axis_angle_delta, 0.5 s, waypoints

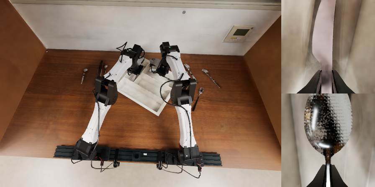R 521 -133 48, 8 10 -99, 86 -51 2, 6. L 539 39 31, 24 -10 -97, -37 -93 0, 13. Camera -29 -22 819, 45 2 -89, 5 -100 0

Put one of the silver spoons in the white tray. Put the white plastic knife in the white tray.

right position: -0.4 -0.1 -3.1; rotation: 0.01 0.98 -0.22 2.3; gripper: 0.0
left position: 0.1 -0.3 -0.9; rotation: -0.10 -0.99 0.04 0.5; gripper: 0.0
